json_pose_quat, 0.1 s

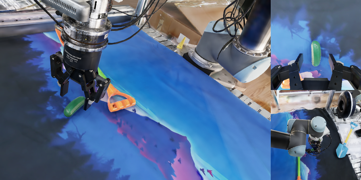R 585 -34 39, 0 0 -100, 35 -94 0, 64. Camera 837 286 430, -66 -44 -62, -70 66 27
{"arm": {"position": [0.585, -0.034, 0.039], "rotation": [0.001, 0.984, 0.177, -0.002], "gripper": 0.064}}

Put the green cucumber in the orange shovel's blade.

{"arm": {"position": [0.585, -0.034, 0.018], "rotation": [0.001, 0.984, 0.176, -0.003]}}
